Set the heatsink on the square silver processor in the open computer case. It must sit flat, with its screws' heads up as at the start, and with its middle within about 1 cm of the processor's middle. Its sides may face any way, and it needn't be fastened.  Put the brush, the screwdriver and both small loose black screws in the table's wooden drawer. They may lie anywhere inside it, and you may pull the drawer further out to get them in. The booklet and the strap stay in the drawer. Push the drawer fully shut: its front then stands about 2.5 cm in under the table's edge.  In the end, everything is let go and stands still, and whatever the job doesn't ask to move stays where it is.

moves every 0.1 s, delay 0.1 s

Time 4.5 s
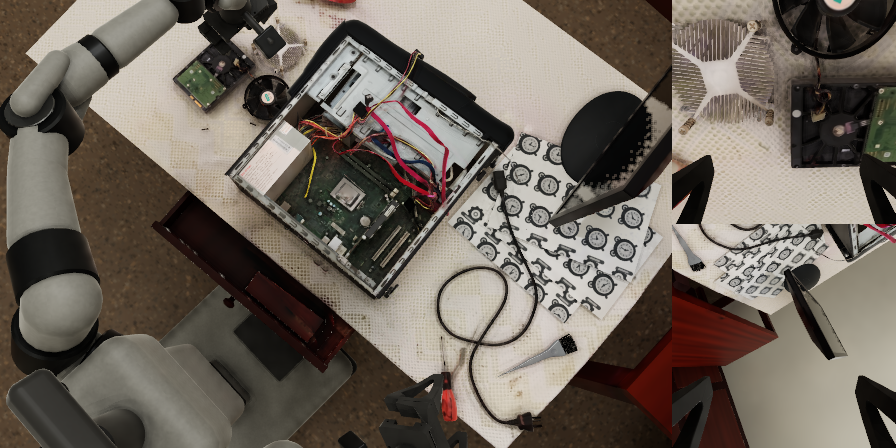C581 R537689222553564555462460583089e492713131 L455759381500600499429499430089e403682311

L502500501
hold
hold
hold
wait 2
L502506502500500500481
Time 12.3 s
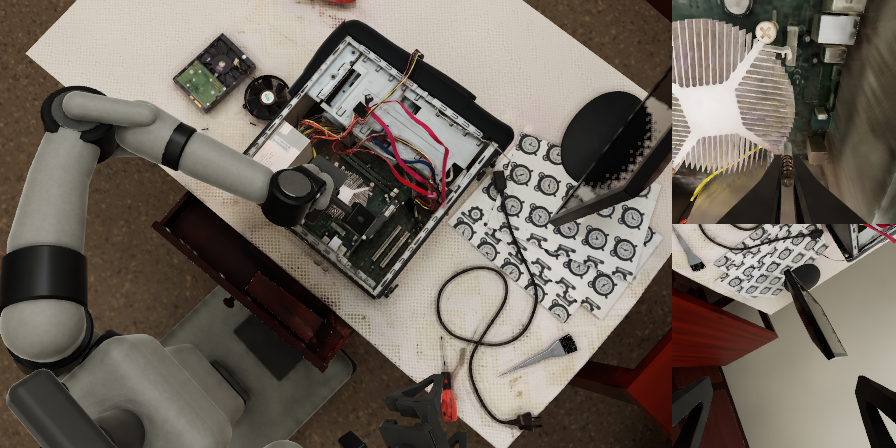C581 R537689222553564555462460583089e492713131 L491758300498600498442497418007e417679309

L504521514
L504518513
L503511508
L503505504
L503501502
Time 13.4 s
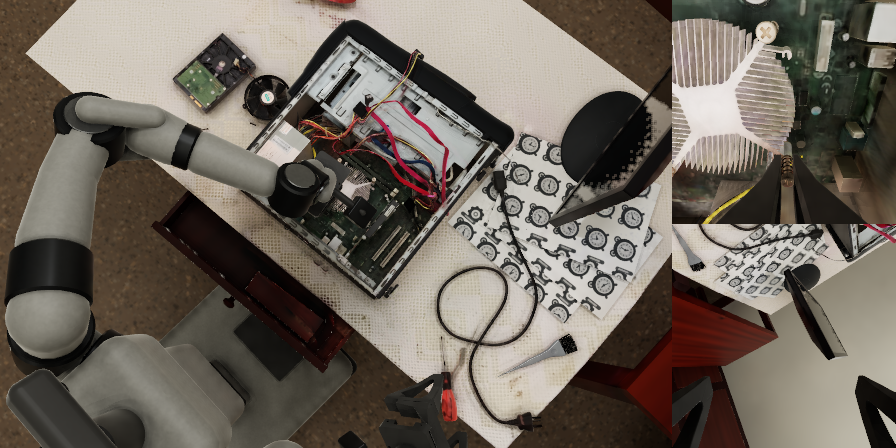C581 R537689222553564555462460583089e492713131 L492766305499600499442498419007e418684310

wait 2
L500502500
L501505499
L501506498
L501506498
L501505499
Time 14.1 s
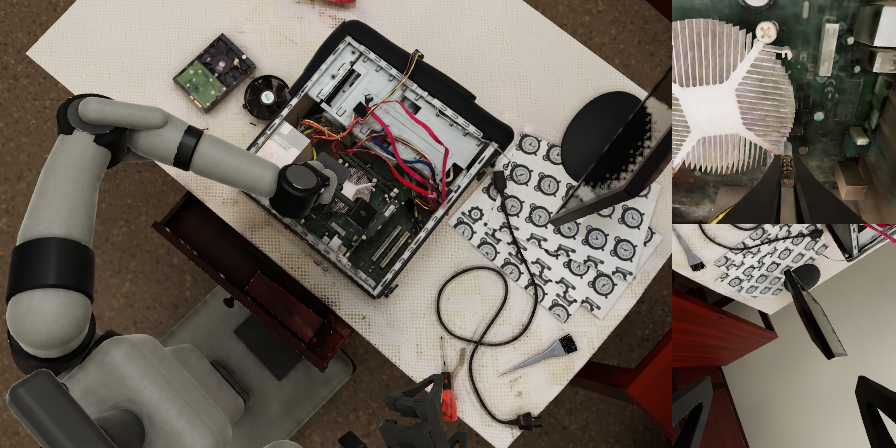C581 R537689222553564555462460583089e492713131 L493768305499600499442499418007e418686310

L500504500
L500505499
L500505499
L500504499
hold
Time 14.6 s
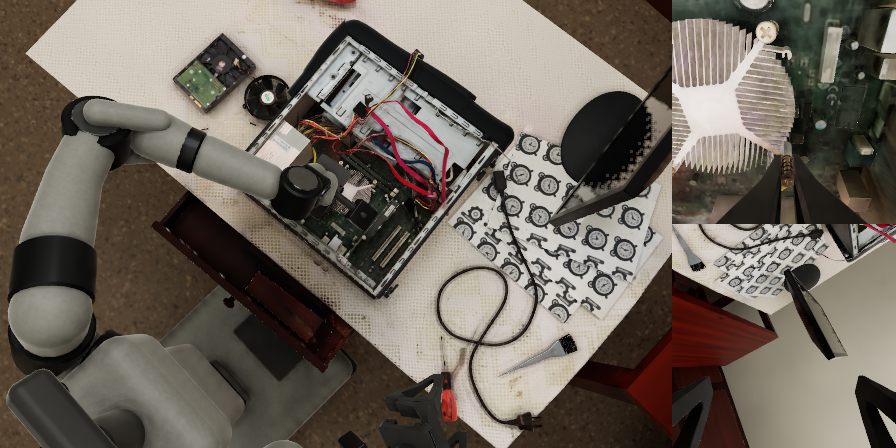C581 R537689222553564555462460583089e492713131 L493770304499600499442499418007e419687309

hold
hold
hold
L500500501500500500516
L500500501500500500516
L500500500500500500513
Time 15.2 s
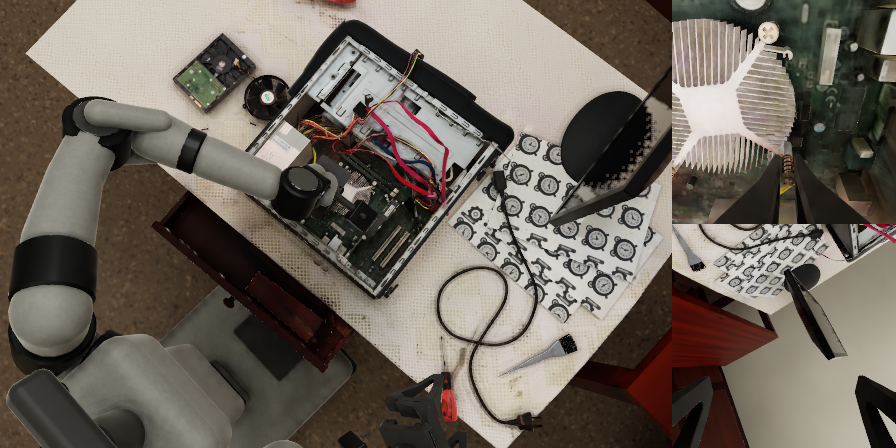C581 R537689222553564555462460583089e492713131 L493771304499600499442499418014e419688309

hold
hold
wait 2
L499491500
L500483500500499499500
L496465503
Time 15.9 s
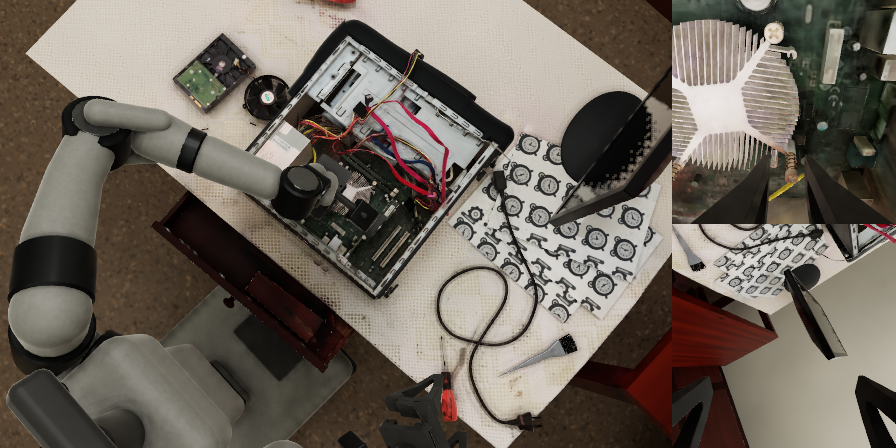C581 R537689222553564555462460583089e492713131 L494769304500600500442500419021e418686309

L491453507498499498500
L483453521495496492500
L476462528492494486500
L458480541489491484496
L449491548488490483500
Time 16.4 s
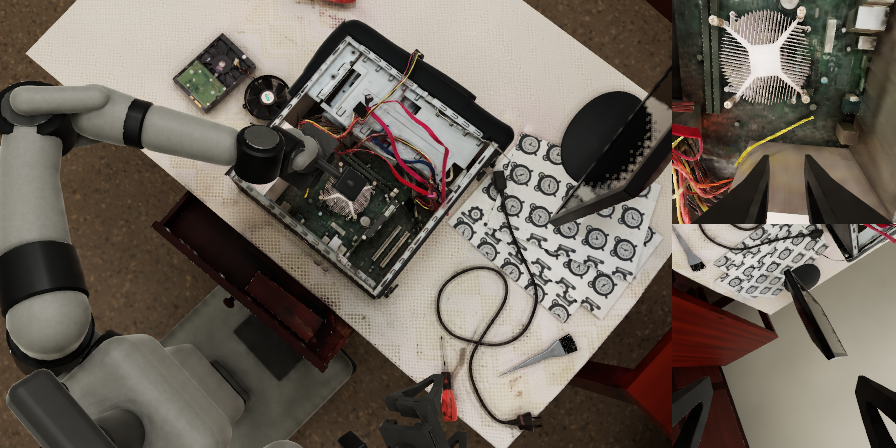C581 R537689222553564555462460583089e492713131 L489747312518598492445503417021e401674309

L444494553488490483495
L446492554489490482500
L450497552489489482500
L455503546489490482500
L468514530492494489500
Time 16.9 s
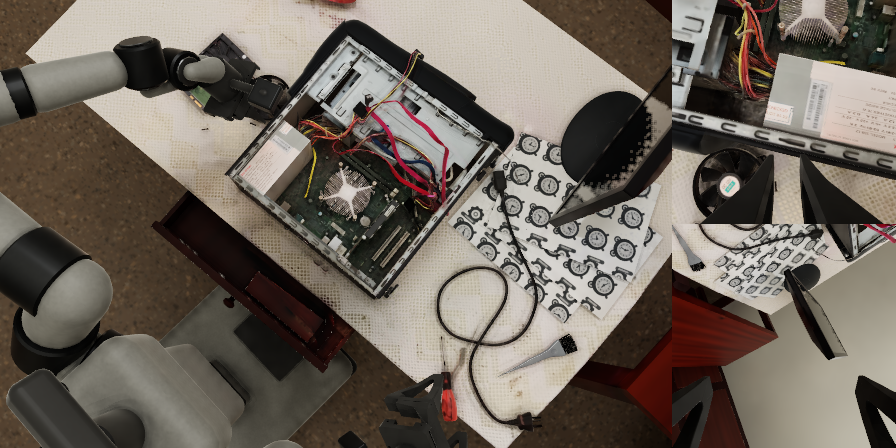C581 R537689222553564555462460583089e492713131 L467743338553582479459503409015e377665299

L479523516494497495500
L492528503496500497500
L496532501497500499500
L498533498
L500533498
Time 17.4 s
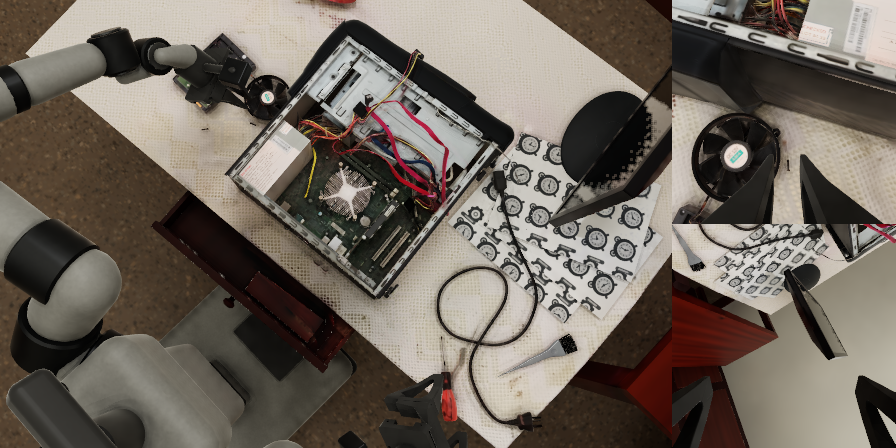C581 R537689222553564555462460583089e492713131 L459754345561576476464500407015e376670300

L501533498
L500533498499500499500
L500533497
L500533498
L501528498
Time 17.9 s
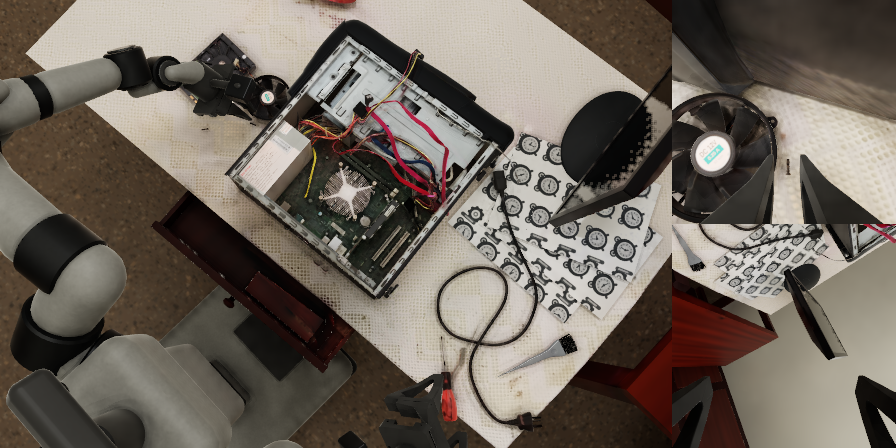C581 R537689222553564555462460583089e492713131 L459770345561575476464499407015e379679304

L501523498499500499500
L501514499
L497511496
L495511494
L495511494
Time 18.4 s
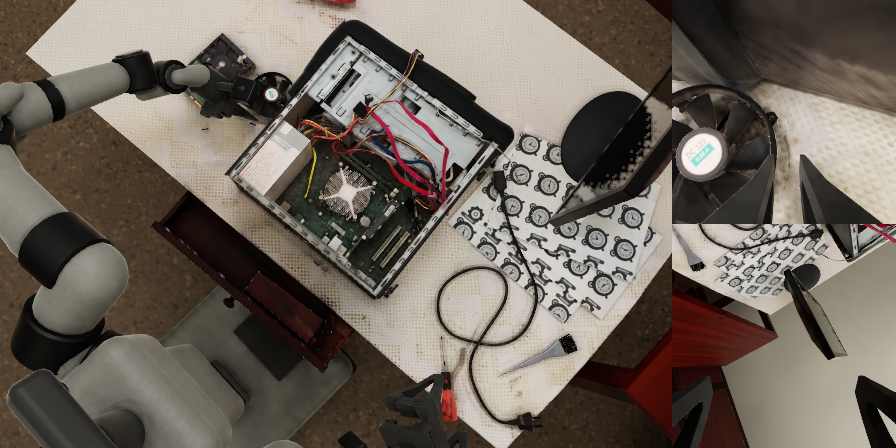C581 R537689222553564555462460583089e492713131 L461774347563574477464502407015e381684305

L495511494
L495511494
L495511494
L495511494
L497503497
L500495500
L496496497
L493497492
L493503489
L494506493
L498509497
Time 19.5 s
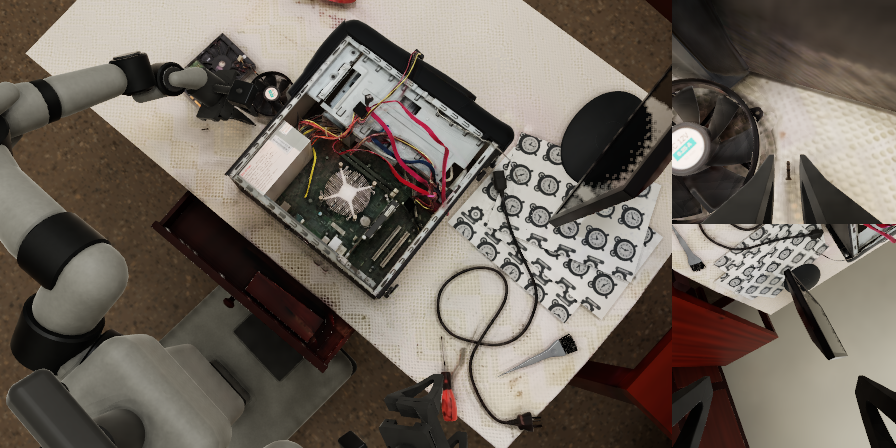C581 R537689222553564555462460583089e492713131 L459774345562575476464500407015e380683304

L497512497
L497509499
L500504498
hold
hold
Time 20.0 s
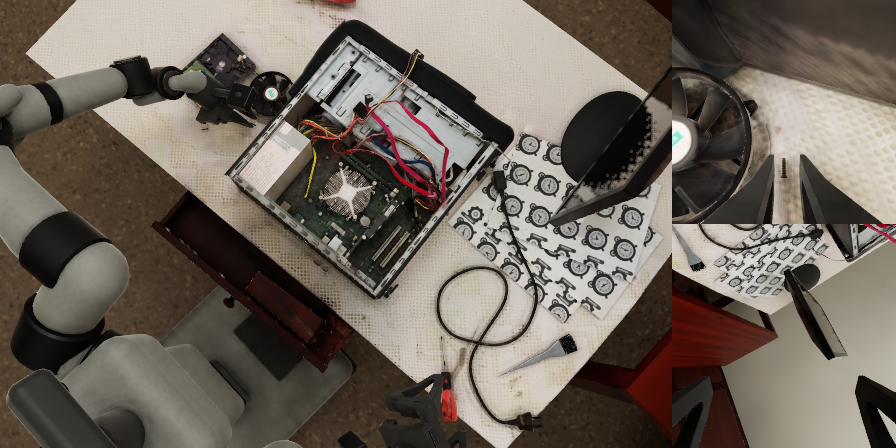C581 R537689222553564555462460583089e492713131 L458777344562575476464499407015e380684305

hold
L501503500
L502504501
L502504501
L501504501
L501504501
L500505500
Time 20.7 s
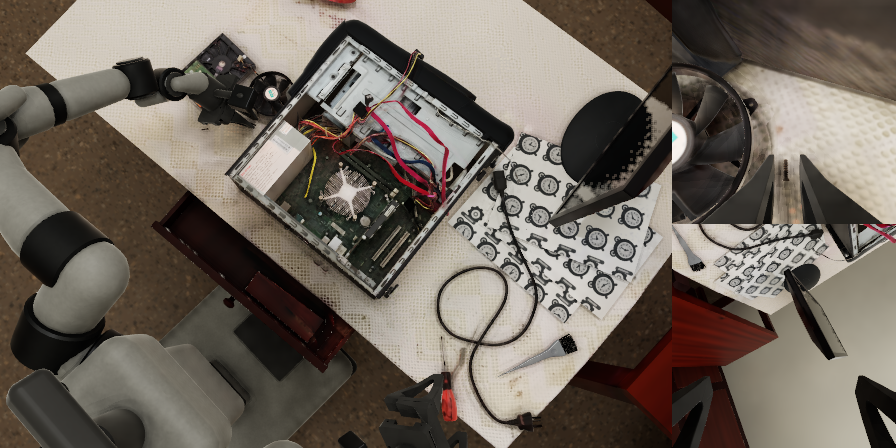C581 R537689222553564555462460583089e492713131 L458779345562575476464499407015e381686305

L500505499
L500504500
L501503500
L501504500
L500505499
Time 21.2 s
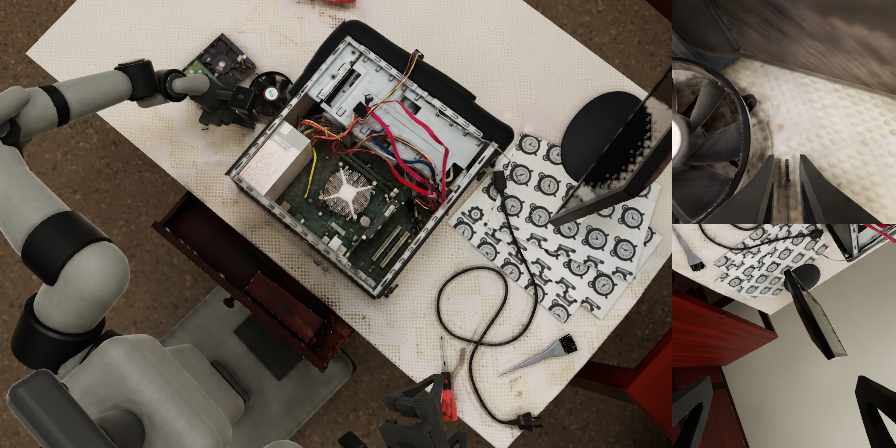C581 R537689222553564555462460583089e492713131 L459781345562575476464499407015e381687305

L499505499
L499504498
L500500500
hold
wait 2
L500501499500500500485
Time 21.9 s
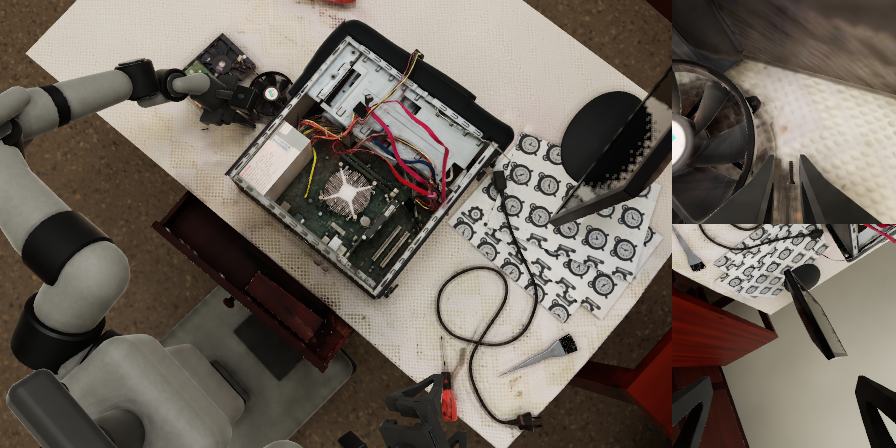C581 R537689222553564555462460583089e492713131 L459781345562574476464500407015e381688305

L500501499500500500485
L500492499
L500483499
L501477499
L500474502
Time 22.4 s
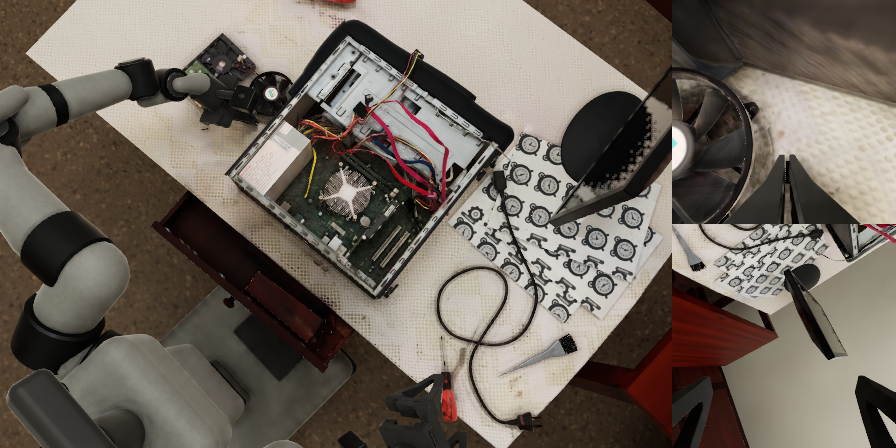C581 R537689222553564555462460583089e492713131 L459778345562574476464500407003e381686305

L499484501
L499494499
L499498498
L499499498
L499499497
L499499498
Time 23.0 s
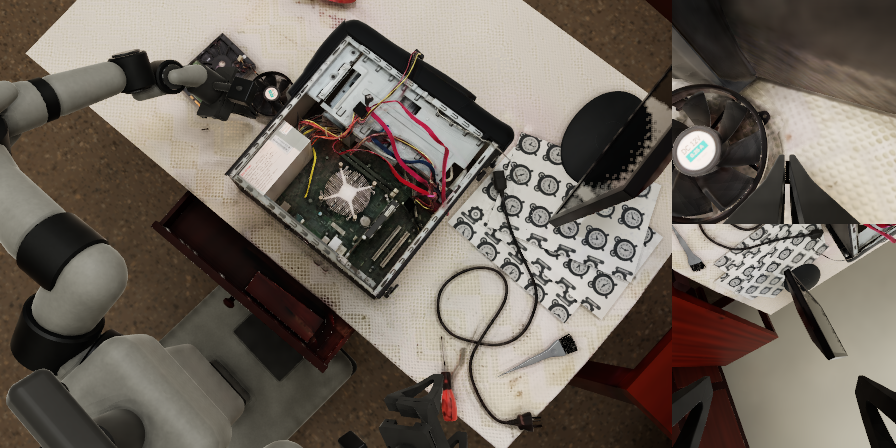C581 R537689222553564555462460583089e492713131 L459772346563574477464501407003e380682304

hold
hold
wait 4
L495501494501500502498
L489502489502500504498
L475504480505500510498
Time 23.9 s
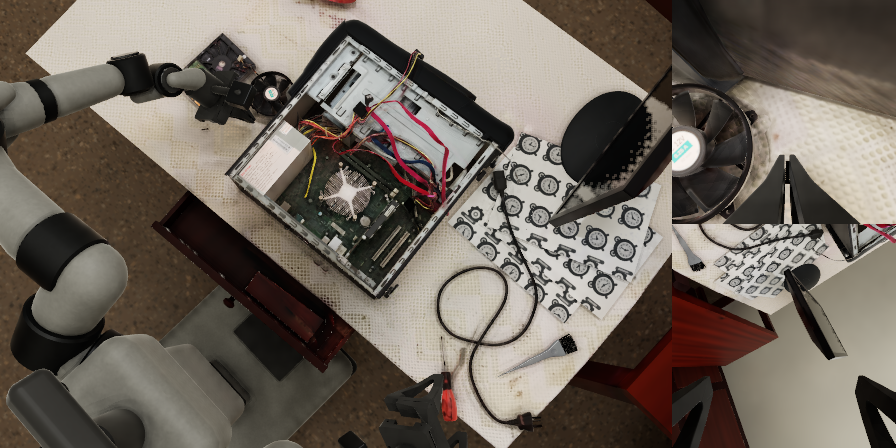C581 R537689222553564555462460583089e492713131 L458773342561575475463499407003e379680303

L465503475508501514498
L456503467509501517498
L452503465510501518498
L450503463510501518498
L451503464511501518498
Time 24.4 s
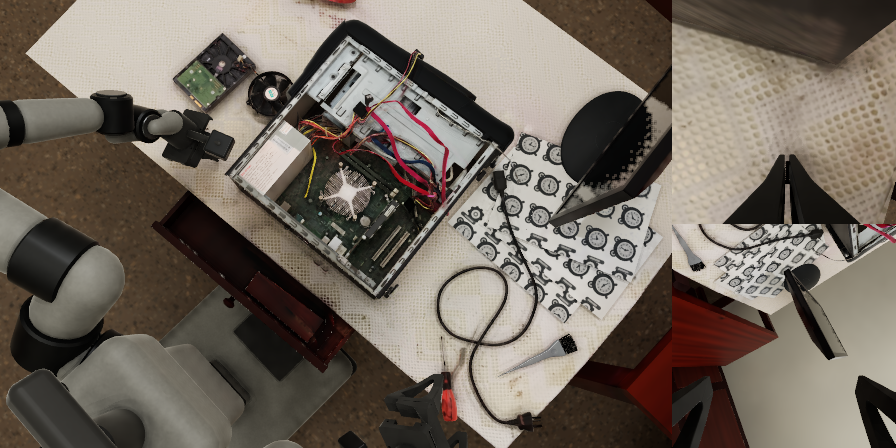C581 R537689222553564555462460583089e492713131 L438777323537591482461497408003e373666296

L459503467510501517498
L467502470509501515498
L485502470508501512498
L498502467507501510498
L508512471505502507498
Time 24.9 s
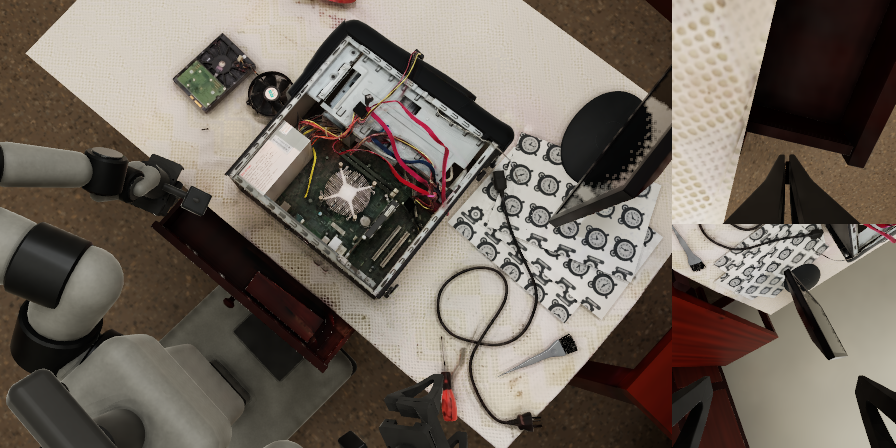C581 R537689222553564555462460583089e492713131 L420779304508599494461498408003e370660289

L512523475504502506498
L507535487503502504498
L506540494501502501498
L501535502
L502526503502500501498e514520510
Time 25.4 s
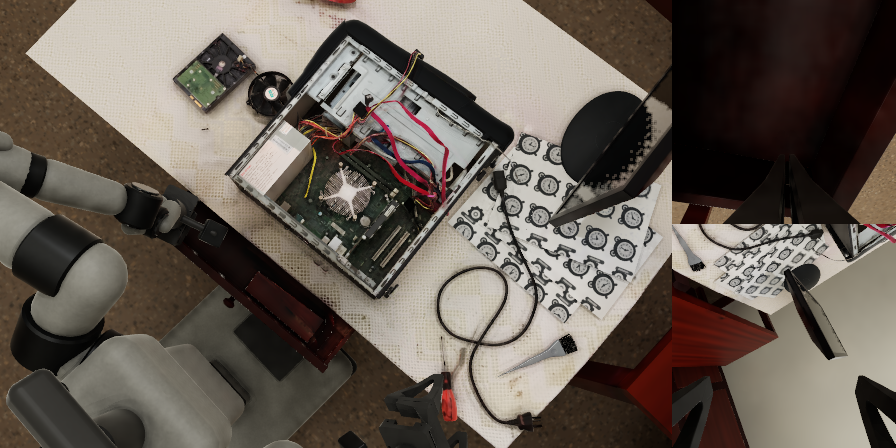C581 R537689222553564555462460583089e492713131 L422792295499600497459497409003e373674297

L504513503e511509506
L506502508503501499498
L510497510503501497498
L505499505
L503500504
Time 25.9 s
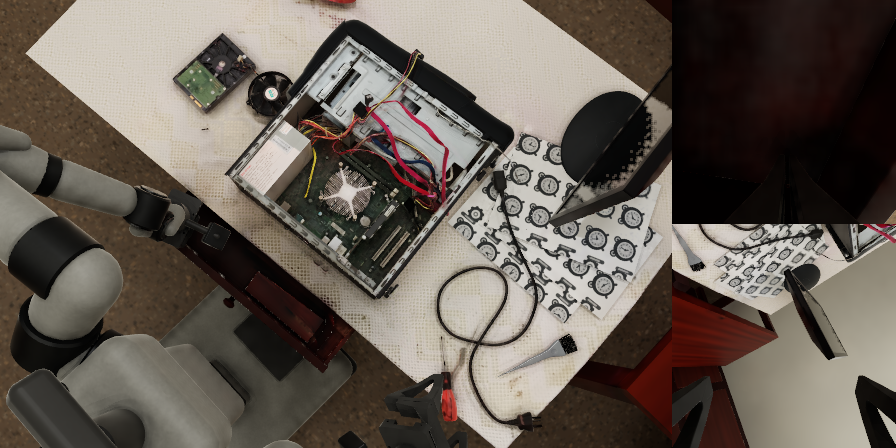C581 R537689222553564555462460583089e492713131 L422797294498600497459497409003e376679299

L503500504
L502500504
L502500503
L501500502
hold
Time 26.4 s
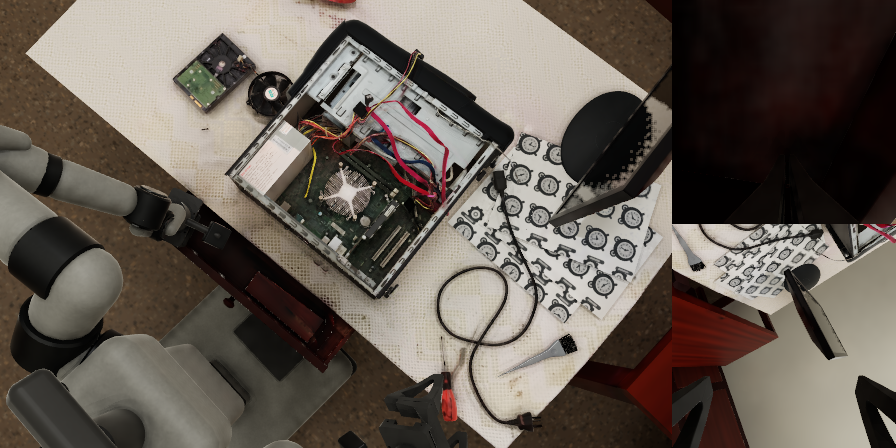C581 R537689222553564555462460583089e492713131 L423797295499600498459498409003e376679299

hold
hold
L500500501500500500520
L500500500500500500520
L500500501501500500515
hold
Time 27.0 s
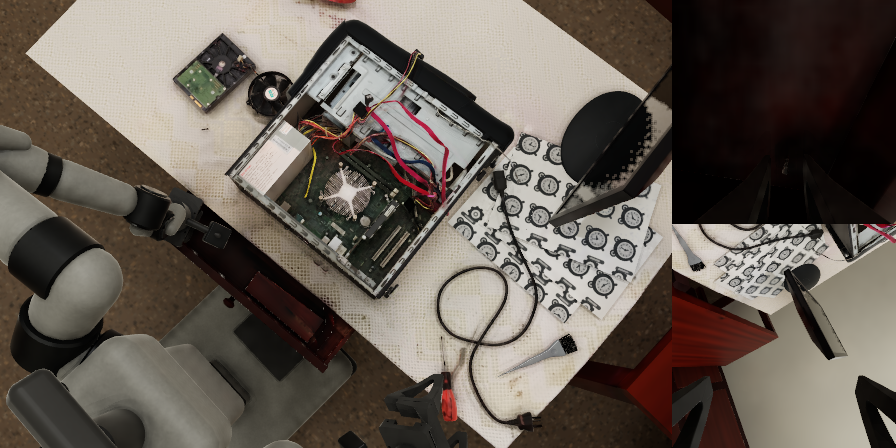C581 R537689222553564555462460583089e492713131 L423797295499600499459498409020e376678299

hold
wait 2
L499492499
L499484499
L500464499499499500500
L497451499
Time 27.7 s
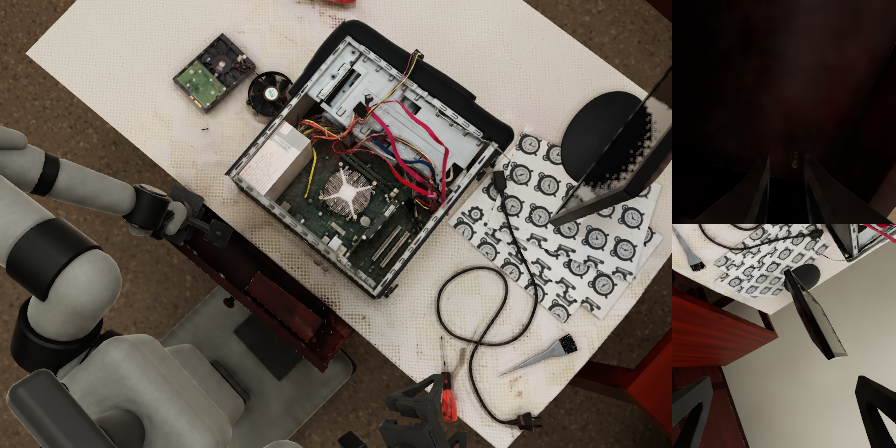C581 R537689222553564555462460583089e492713131 L424792296501600500458500409021e375675298

L498446505500498501500
L496450508
L490466519501492501500
L487480531500487500500
L494492548500482501500
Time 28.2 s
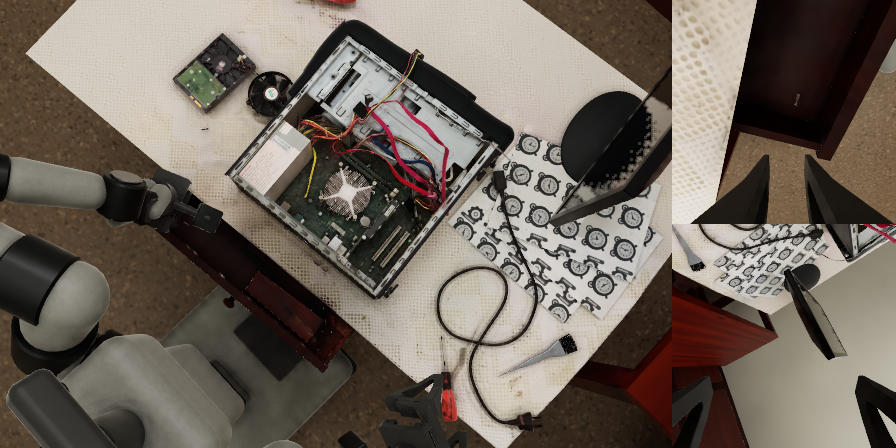C581 R537689222553564555462460583089e492713131 L423771300500600500465500406021e369659288

L502496559500479501500
L517498561499479500500
L525499556498479499500
L526503547498482499500
L522507539498484500500e529518523
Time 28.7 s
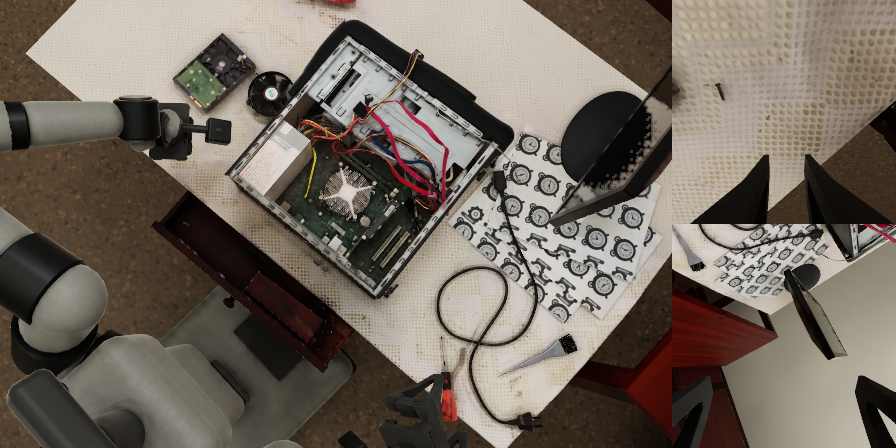C581 R537689222553564555462460583089e492713131 L428768332500600502501502400021e375663296

L514517523497488500500e525517517
L512519516500493500500
L510520506
L502524498
L498516496
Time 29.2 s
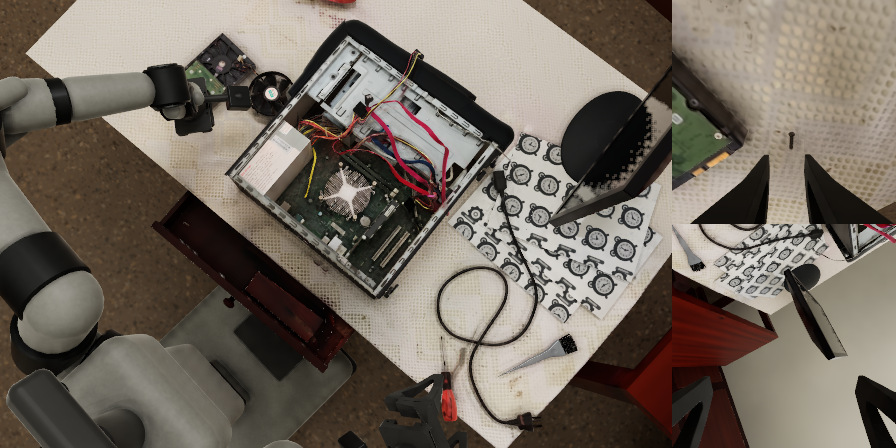C581 R537689222553564555462460583089e492713131 L433776343500600501516501401021e384672303

L500506498
hold
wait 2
L500503500
L500505501
L501504501
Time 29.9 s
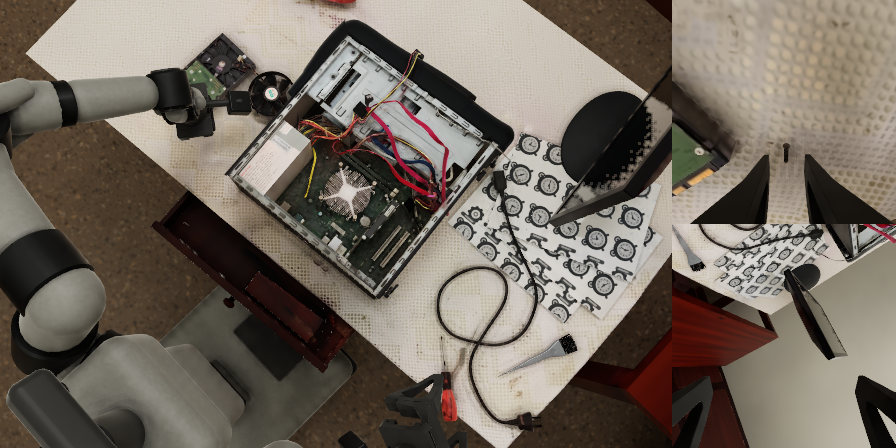C581 R537689222553564555462460583089e492713131 L433779342499600499517500401021e385674304

L500504499
L500505499
L499506500
L499506499
L500505500
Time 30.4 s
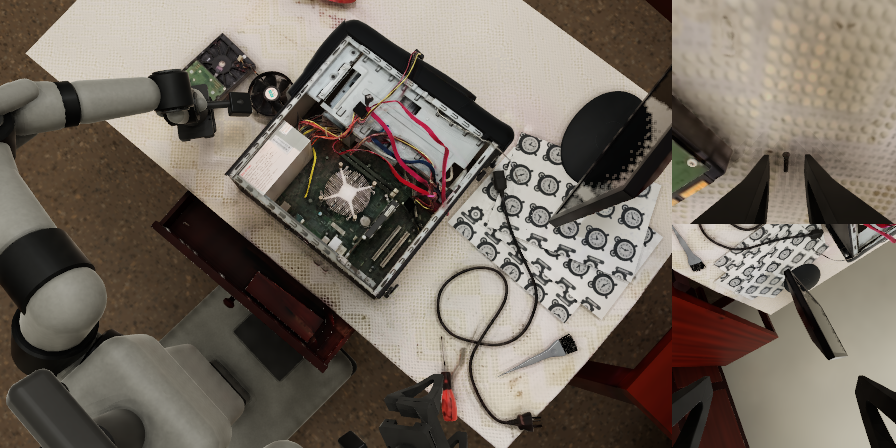C581 R537689222553564555462460583089e492713131 L433781342499600499517499401021e386675305

L500505500
L500500500
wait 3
L500501500500500500479
L500501500500500500479
L500492500500500500491
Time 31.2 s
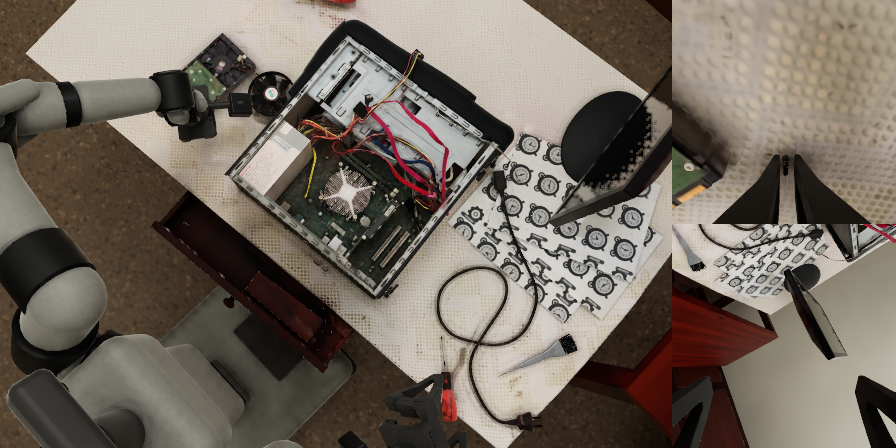C581 R537689222553564555462460583089e492713131 L433782342499600499517499401006e386675305

L500483499
L501477499
L499475500
L498485499
L499494498
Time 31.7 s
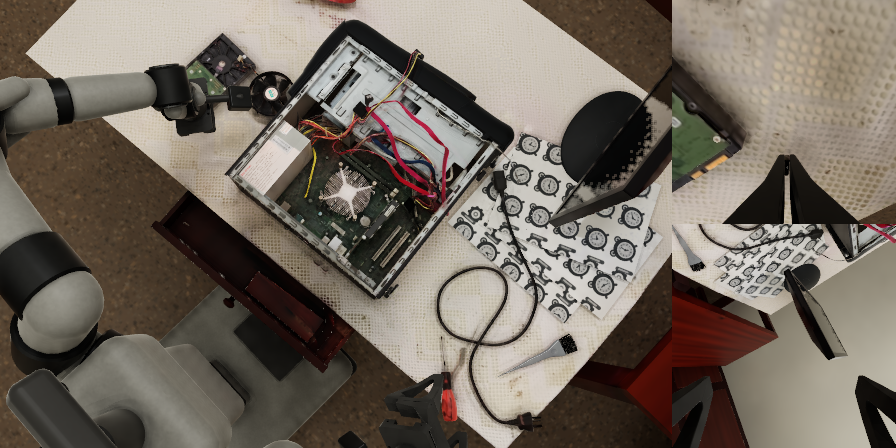C581 R537689222553564555462460583089e492713131 L434774343500600501516501401003e385672304

L499499496
L499500496
L499500496
L499500497
L499500498
